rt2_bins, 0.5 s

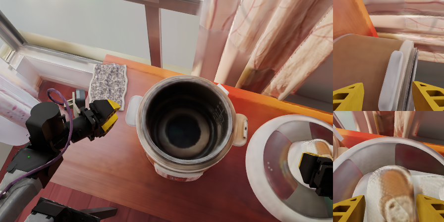R 331 -286 343, 66 14 -74, 22 -98 1, 49. L 329 203 210, 76 -54 -35, 31 -18 94, 46. Camera 155 -6 833, 33 11 -94, 31 -95 0

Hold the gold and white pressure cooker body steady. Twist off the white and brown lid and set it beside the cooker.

0 123 103 77 126 135 122 240 131 126 146 173 138 117 128
